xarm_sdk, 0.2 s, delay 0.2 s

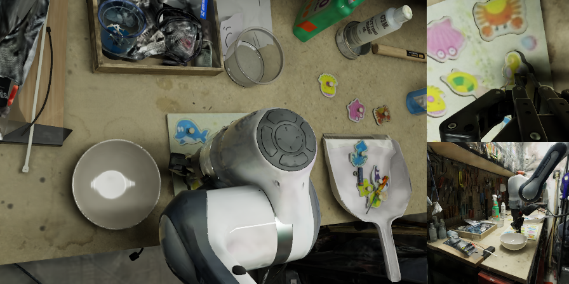R 490 -136 30, -4 -17 -99, 22 96 -17, 11. Camera 444 203 715, 13 -48 -87, -6 -88 48
arm.set_servo_cartesian([489.6, -135.8, 30.4, -170.1, 0.2, 166.9])
arm.set_gripper_position(105)

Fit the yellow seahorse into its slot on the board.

arm.set_servo_cartesian([491.7, -134.6, 26.6, -169.5, 0.0, 167.8])
arm.set_gripper_position(0)
